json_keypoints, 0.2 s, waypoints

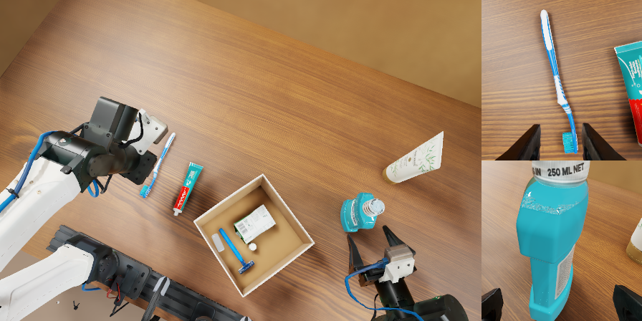R 299 -258 78, 78 57 -27, 61 -79 9, 77. L 243 259 103, 30 0 -95, -13 -99 -5, 30. Camera 146 -21 778, 26 12 -96, 42 -91 0
{"right": {"points": [205.5, -325.8, 111.2, 269.5, -219.6, 74.0, 328.4, -296.3, 82.9]}, "left": {"points": [206.5, 258.1, 217.8, 239.3, 234.1, 102.2, 245.9, 283.1, 104.5]}}

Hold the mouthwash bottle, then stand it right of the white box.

{"right": {"points": [226.0, -307.6, 84.4, 287.7, -197.4, 55.2, 347.9, -274.8, 54.9]}, "left": {"points": [205.6, 258.7, 217.1, 239.1, 233.8, 101.8, 245.7, 283.8, 104.0]}}
